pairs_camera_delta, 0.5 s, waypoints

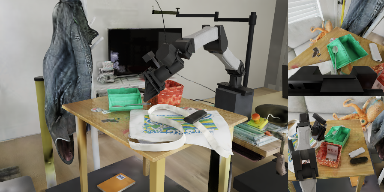R 13 10 1059, -77 55 32, 20 -26 94, 33. Camera 367, 0 -96 -28

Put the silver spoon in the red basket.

position x=-1 y=+20 z=+7 rotation rx=+0.6 ry=-0.6 rz=-0.2 grip=-1
